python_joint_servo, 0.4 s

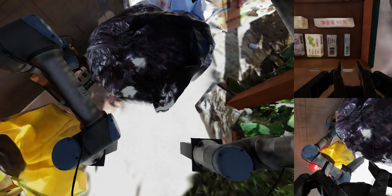R joints -74 -97 -81 -85 135 16, 527 -94 869, -11 70 -70, 0 -71 -71, 87. L joints -54 -151 -93 -25 91 -18, 600 576 193, 1 2 -100, 80 -60 0, 35. Camera 76 -2 1183, 28 3 -96, 5 -100 -2
right.servo_j([-1.286, -1.694, -1.408, -1.484, 2.361, 0.280])
right.gripper.move(0.087)
left.servo_j([-0.948, -2.638, -1.628, -0.431, 1.584, -0.312])
left.gripper.move(0.035)

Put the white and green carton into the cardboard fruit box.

right.gripper.move(0.088)
left.servo_j([-0.946, -2.413, -1.692, -0.588, 1.580, -0.310])
left.gripper.move(0.074)
